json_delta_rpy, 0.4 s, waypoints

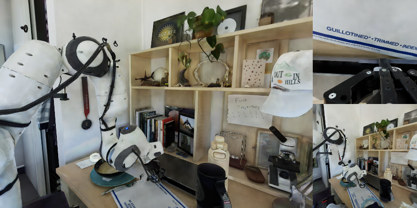R 575 -15 28, 52 -1 -85, -10 99 -7, 0. Camera 73 -536 498, 67 74 -12, 74 -67 1

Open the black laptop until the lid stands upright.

{"arm": {"position": {"x": 42.9, "y": 6.2, "z": 100.1}, "rotation": {"roll": -0.2, "pitch": -1.1, "yaw": -0.5}}}
